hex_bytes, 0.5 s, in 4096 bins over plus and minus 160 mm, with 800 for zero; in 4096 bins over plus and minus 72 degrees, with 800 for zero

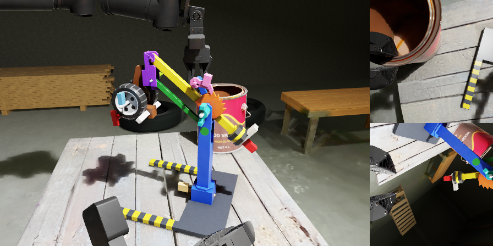R 88 334 325, 69 12 72, 56 -71 -42, 33. L 45 295 872, 4 100 -1, -100 4 5, 14. Camera 467, 0 41 91, 100 0 0

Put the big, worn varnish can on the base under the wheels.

800800800800800800A1180E80464780C7FC802FFF
